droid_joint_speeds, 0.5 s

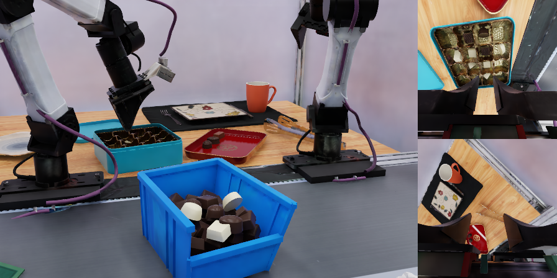R joints -17 65 73 -57 10 31, 266 -401 258, 56 -37 -74, -71 -67 -21, 84. L joints -42 70 48 -52 14 41, 150 140 98, 2 -37 -93, -100 -9 1, 36. Camera -860 203 354, 93 -24 -29, -25 -97 0

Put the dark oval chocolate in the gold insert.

[0.00, 0.00, 0.00, 0.00, 0.00, 0.00, 0.00, -0.25, 0.52, 0.41, 0.08, 0.03, 0.14, 0.59]
